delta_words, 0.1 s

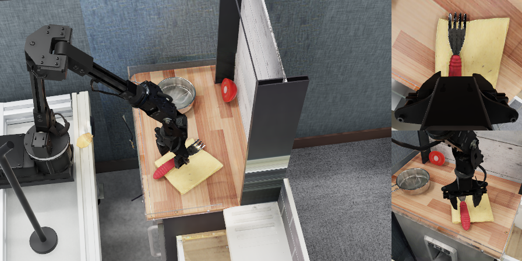R -48 1126 687, 3 100 0, 69 -2 -73, 41. Camera 1176, 0 83 56, 100 0 0

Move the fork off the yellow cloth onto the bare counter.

R left 3 down 24 tipleft 2 close 1
